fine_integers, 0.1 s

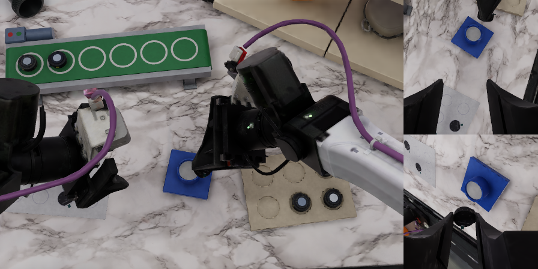R 269 7 88, 16 62 -77, 16 -78 -60, 30. L 245 140 130, 30 -76 -58, -91 -41 6, 55. Camera 23 18 853, 35 0 -94, 3 -100 1
26877,679,8769,-24626,-1377,-2652,2992,24477,13988,13040,20248,-12719,10026,5459

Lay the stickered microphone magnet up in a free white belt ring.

27063,724,11773,-21612,-809,-2487,1830,24401,9664,14042,17706,-12101,11471,5595
